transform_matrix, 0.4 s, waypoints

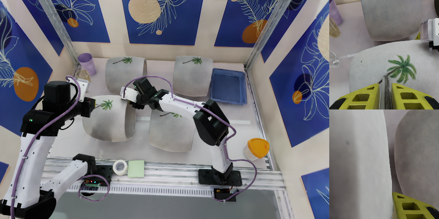R 343 137 152, 41 64 -65, 90 -18 39, 11. L 218 267 312, 73 -13 -67, -19 -98 -2, 10. Camera -180 -42 930, 51 1 -86, 3 -100 1
right matrix: -0.134 0.903 0.408 0.343 0.751 -0.176 0.636 0.137 0.646 0.392 -0.655 0.152; gripper: 0.011
left matrix: 0.654 -0.193 0.731 0.218 -0.141 -0.981 -0.133 0.267 0.743 -0.016 -0.669 0.312; gripper: 0.010

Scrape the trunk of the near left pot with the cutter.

right matrix: -0.137 0.903 0.406 0.342 0.760 -0.167 0.629 0.136 0.636 0.395 -0.663 0.148; gripper: 0.000
left matrix: 0.693 -0.189 0.696 0.210 -0.143 -0.982 -0.124 0.269 0.707 -0.013 -0.707 0.296; gripper: 0.000
